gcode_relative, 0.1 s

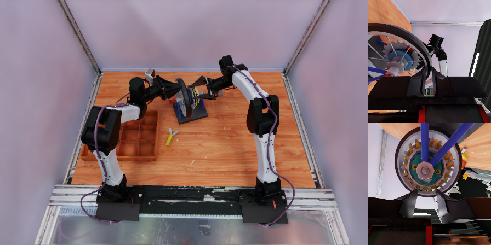R 434 -14 182, -7 87 -49, -88 -29 -38, 54. L 434 58 221, 55 -83 0, 0 0 100, 17. Camera -181 8 936, 51 3 -86, 2 -100 -2

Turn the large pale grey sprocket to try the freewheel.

T1 G91 G1 X-2.3 Y-0.4 Z-1.4 A1.2 B-4.0 C0.0 S13.2
T2 G91 G1 X0.0 Y0.0 Z0.0 A0.0 B0.0 C0.0 S0.0
